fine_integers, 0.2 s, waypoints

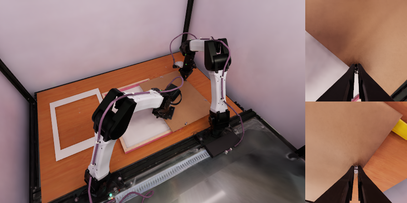R 401 -377 50, -1 4 -100, 45 -89 -4, 7. L 196 -109 54, 27 -24 -93, -73 -68 -3, 7. Camera -250 178 782, 59 -29 -76, -44 -90 0
40091,-37670,4991,-30164,-7207,28,715,19646,-10919,5401,27295,-11906,5288,683

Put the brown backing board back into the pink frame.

40041,-33960,6884,-30321,-6460,-408,0,20681,-6376,6884,28852,-8775,6215,0
